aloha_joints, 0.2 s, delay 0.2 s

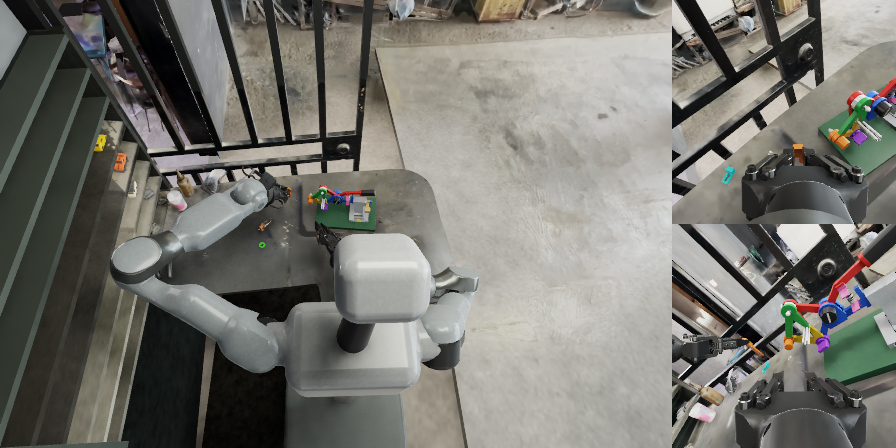R joints -20 60 -45 130 81 20 73, 460 86 139, 86 39 -34, 8 -74 -66, 26. L joints -68 -34 104 -107 -99 36 -8, 584 197 180, 61 -29 -73, -59 -79 -18, 13. Camera -184 39 1283, 49 -1 -87, -2 -100 0
[-1.184, -0.599, 1.809, -1.863, -1.736, 0.620, -0.139, 0.15, -0.350, 1.051, -0.793, 2.267, 1.420, 0.355, 1.269, 0.29]

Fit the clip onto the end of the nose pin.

[-1.234, -0.673, 1.860, -1.853, -2.044, 0.541, -0.283, 0.00, -0.350, 1.051, -0.793, 2.267, 1.420, 0.355, 1.269, 0.30]
